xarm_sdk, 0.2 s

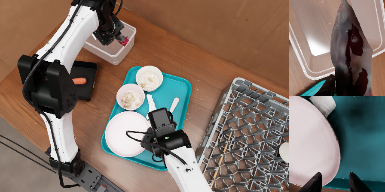R 221 62 80, -3 28 -96, 7 -96 -28, 28. L 476 405 181, 33 18 -93, 92 -29 27, 6. Camera 133 27 773, 31 21 -93, 55 -84 -1
right.set_servo_cartesian([221.0, 61.9, 79.8, -163.6, 0.3, 4.2])
right.set_gripper_position(269)
left.set_servo_cartesian([476.2, 404.5, 181.3, 163.5, -14.8, 77.0])
left.set_gripper_position(55)

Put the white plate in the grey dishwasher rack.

left.set_servo_cartesian([502.8, 434.9, 194.9, 158.1, -14.2, 81.0])
left.set_gripper_position(11)
